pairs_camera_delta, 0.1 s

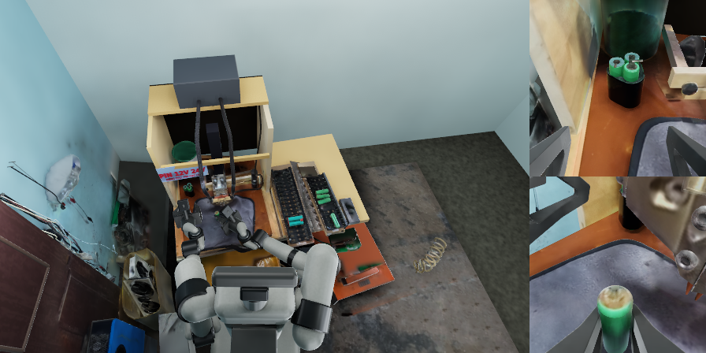R -206 172 1378, -78 -32 54, 59 -67 45, 18. L -336 129 1352, -23 -58 78, 97 -18 15, 65. Camera 1291, 2 -56 -83

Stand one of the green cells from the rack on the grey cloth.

R: position x=-1 y=+1 z=-1 rotation rx=-0.3 ry=-0.7 rz=-0.4 grip=+15 | L: position x=+0 y=+0 z=+0 rotation rx=+0.0 ry=+0.1 rz=+0.0 grip=+1
